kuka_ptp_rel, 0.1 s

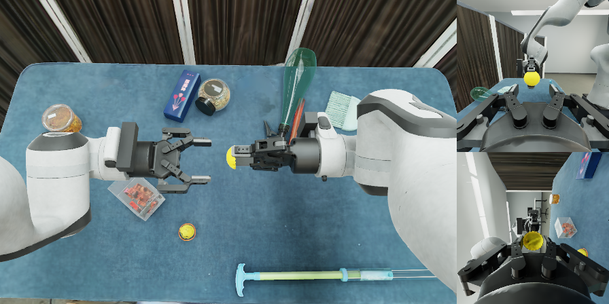R joints 25 20 -29 -130 88 80 -104, 469 -9 243, -9 100 -3, 0 -3 -100, 45. L joints -13 12 21 -141 -88 87 107, 455 60 238, 9 -99 -4, -100 -9 2, 70. Camera 242 -3 844, 36 3 -93, 10 -100 1

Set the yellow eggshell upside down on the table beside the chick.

R: PTP_REL {A1 -0.01, A2 0.06, A3 0.00, A4 0.06, A5 0.03, A6 0.02, A7 -0.06}
R: GRIP(4.6)
L: PTP_REL {A1 0.01, A2 -0.01, A3 0.03, A4 -0.07, A5 0.02, A6 0.04, A7 0.03}
L: GRIP(70.0)
